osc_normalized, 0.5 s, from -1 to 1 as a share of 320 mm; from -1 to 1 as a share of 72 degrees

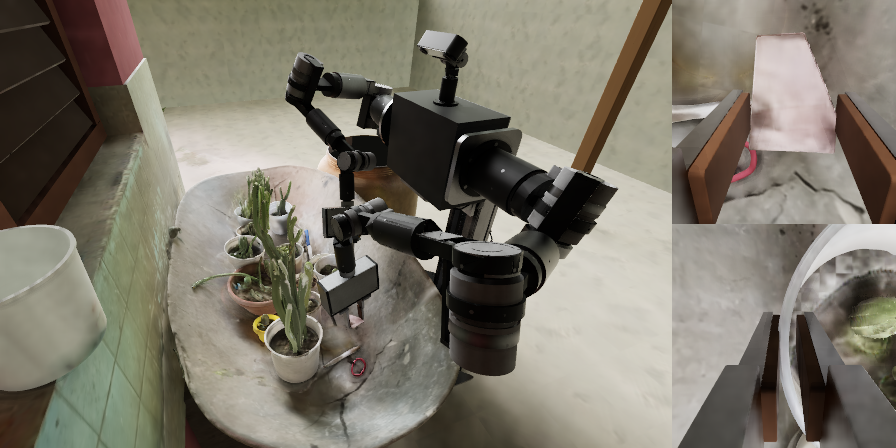R 343 137 151, 12 43 -89, 99 -10 9, 6. L 393 299 108, -13 3 -99, -97 -21 12, 34. Camera 630 815 791, -28 -78 -56, -94 34 0

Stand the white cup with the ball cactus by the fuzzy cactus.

[0.040, 0.019, -0.111, 0.035, 0.053, 0.003, 1.00, 0.000, 0.000, 0.000, 0.000, 0.000, 0.000, 0.17]
